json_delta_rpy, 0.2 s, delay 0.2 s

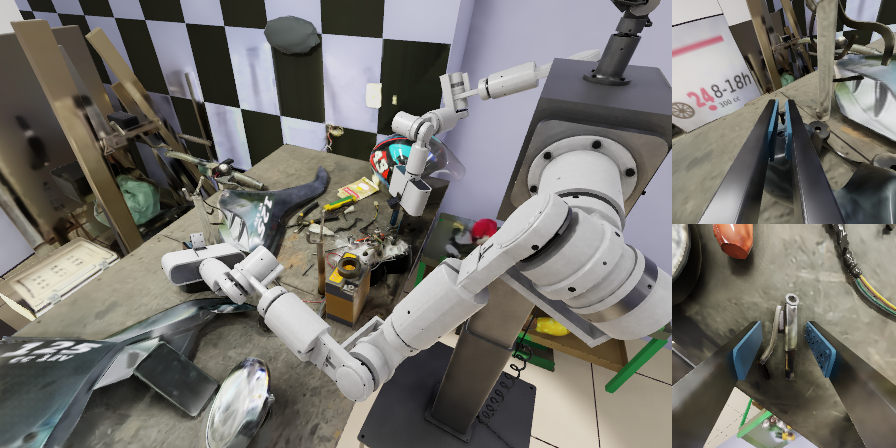R 356 -90 17, 10 12 -99, 77 -64 0, 44. L 747 390 121, 90 -32 -30, -40 -88 -25, 6. Camera 87 747 696, 41 -67 -62, -86 -51 0

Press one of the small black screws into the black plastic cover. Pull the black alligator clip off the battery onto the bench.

{"right": {"position": {"x": -6.2, "y": -0.4, "z": 27.1}, "rotation": {"roll": 1.4, "pitch": -1.2, "yaw": 0.2}, "grip": 0.48}, "left": {"position": {"x": -0.8, "y": 0.5, "z": -2.7}, "rotation": {"roll": 0.0, "pitch": 0.4, "yaw": 0.1}, "grip": 0.01}}
